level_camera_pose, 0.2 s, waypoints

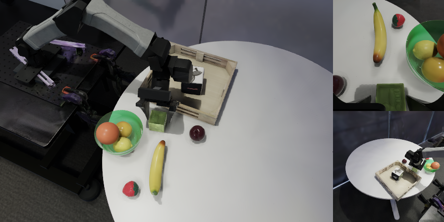R -26 731 426, -10 73 -67, -98 3 19, 74. Camera 770, 0 85 53, 100 0 0
R493683357490573433402503519074

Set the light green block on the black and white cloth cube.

R493684357489574434402501518074
